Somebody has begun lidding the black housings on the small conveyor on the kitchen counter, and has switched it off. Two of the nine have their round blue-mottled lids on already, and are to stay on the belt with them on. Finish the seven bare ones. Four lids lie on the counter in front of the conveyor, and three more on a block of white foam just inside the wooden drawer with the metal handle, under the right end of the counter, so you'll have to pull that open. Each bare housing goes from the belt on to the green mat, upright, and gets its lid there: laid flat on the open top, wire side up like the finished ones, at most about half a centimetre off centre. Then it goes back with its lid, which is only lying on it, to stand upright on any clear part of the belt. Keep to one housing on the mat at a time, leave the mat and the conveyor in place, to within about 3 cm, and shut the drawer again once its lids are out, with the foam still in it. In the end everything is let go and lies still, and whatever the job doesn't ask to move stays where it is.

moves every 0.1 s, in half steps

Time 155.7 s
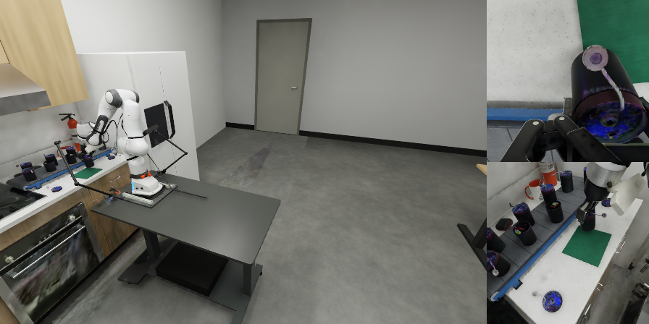C527 R187704670470594517461504408062e299577647

R463384610482494504490
R447396621484494506490
R427436621488494505490
R409474619496494501490
R399500593498496499490e420546568
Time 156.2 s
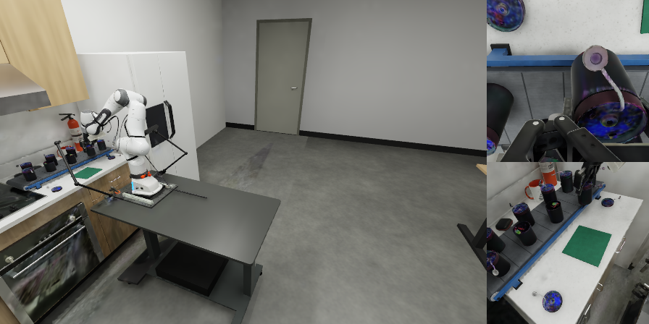C527 R179692697469594515461502408062e304583663

R399510570e421550566
R420518543
R443526526496496501490
R465528516494496500490
R477526510494498500490
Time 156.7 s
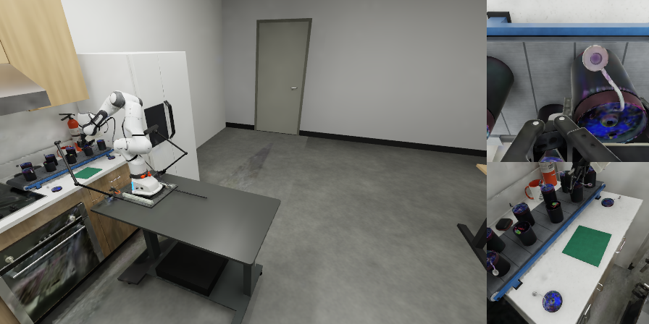C527 R170696704469594516462503408062e294588668

R477518508495498503490
R476512506
R479508503
R479508501
R481508501493500502490
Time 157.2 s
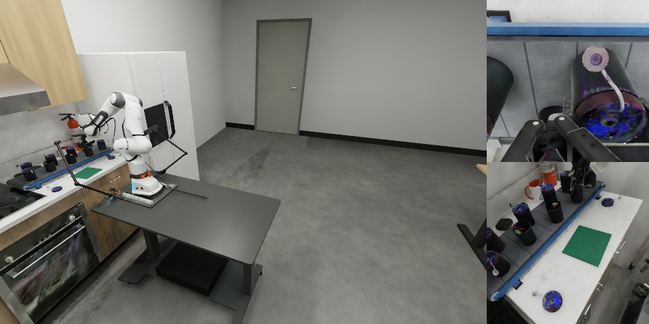C527 R169697704469594516462503408062e293589670

R481508501493500502490
R481508501493500502490
R481508501493500502490
R484508500
R488508497
R493508496
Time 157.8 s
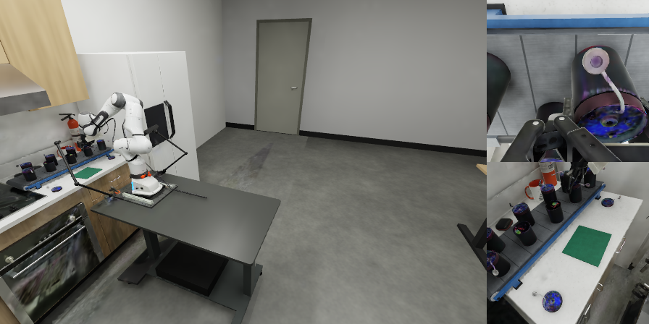C527 R167697705467593514461500408062e293590672

R498508493
R502508492
R506508493
R506508493
R508508494
R508508494
R508508494
R508508494
R508508494
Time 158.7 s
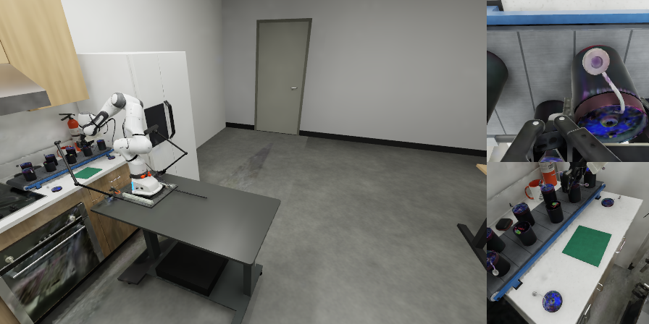C527 R166697705467593513462500408062e293591673

R508508494501498496521
R508508494501498496521
R508508494501498496521
R507504496501500498515
R515472500502500499506
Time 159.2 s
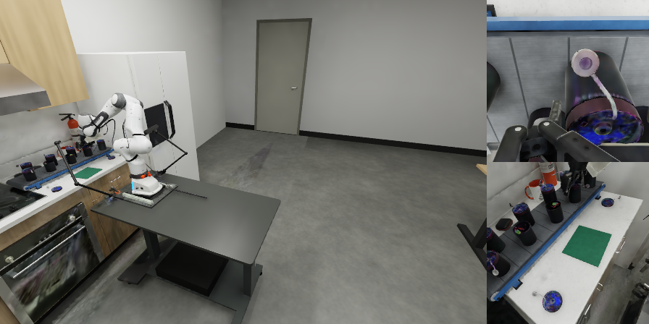C527 R166700704468594512463499407083e293592674

R522446502
R532416496
R542396490
R540384467505500495500
R533382447506500493500
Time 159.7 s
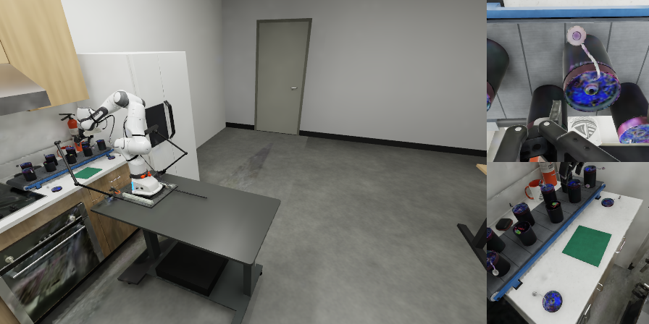C527 R167683702466593511462497407083e299588670

R519402427506500493500
R507422417506500493500
R501466411506500493500
R497496410504502493500
R495544408502504492500
